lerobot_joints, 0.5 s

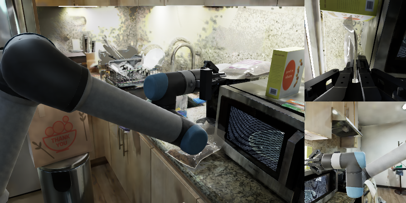R joints -170 -63 94 -208 -82 84, 736 303 345, 95 31 -6, -2 -11 -99, 5. Camera 262 -442 580, 27 89 -36, 96 -29 0
{"j1.pos": -169.8, "j2.pos": -63.0, "j3.pos": 94.4, "j4.pos": -208.2, "j5.pos": -82.4, "j6.pos": 83.7, "grip.pos": 5}

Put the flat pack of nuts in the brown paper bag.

{"j1.pos": -170.6, "j2.pos": -66.8, "j3.pos": 95.7, "j4.pos": -204.8, "j5.pos": -80.6, "j6.pos": 83.7, "grip.pos": 1}
